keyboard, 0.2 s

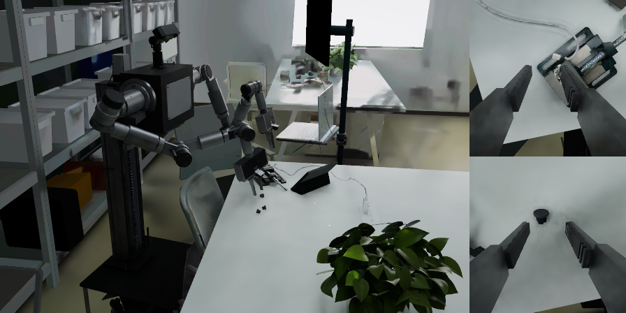R 101 833 1850, 23 96 13, -67 26 -70, 39. L 185 731 2137, 26 96 -11, -34 -2 -94, 30. Camera 870, 0 34 94, 100 0 0

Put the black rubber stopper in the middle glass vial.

R> f2 w3 x2
